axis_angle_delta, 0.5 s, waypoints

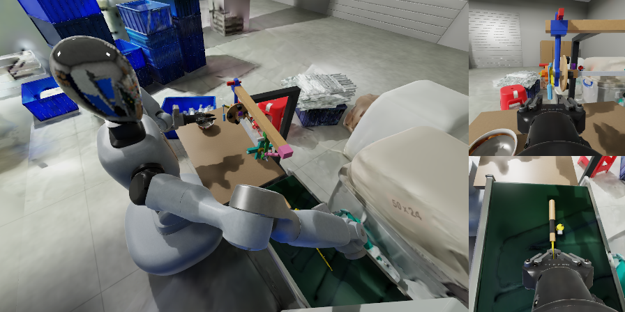R 482 -470 480, 13 41 -90, 99 -9 10, 5. L 419 292 588, 98 -14 -17, -14 -99 1, 33. Camera 75 -585 1304, 32 57 -76, 87 -49 0

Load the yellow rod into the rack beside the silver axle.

right position: 0.0 0.1 1.2; rotation: -0.57 -0.63 0.52 0.1; gripper: 0.0
left position: 0.0 0.0 0.0; rotation: 0.24 0.95 0.17 0.1; gripper: 3.4
